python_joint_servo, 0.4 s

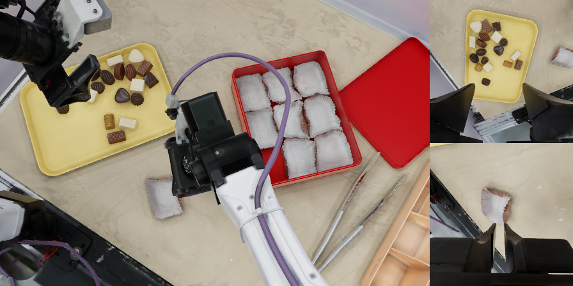R joints 54 124 102 -49 -23 10, 207 111 65, -17 46 -87, 70 -57 -43, 13. L joints 17 74 71 -64 20 40, 264 348 179, 43 -23 -88, -45 -89 1, 87. Camera 153 -2 751, 22 14 -96, 53 -85 0
right.servo_j([0.945, 2.172, 1.784, -0.860, -0.403, 0.173])
right.gripper.move(0.013)
left.servo_j([0.301, 1.299, 1.243, -1.123, 0.353, 0.696])
left.gripper.move(0.087)

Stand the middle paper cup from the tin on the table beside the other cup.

right.servo_j([0.909, 2.165, 2.047, -1.184, -0.181, 0.094])
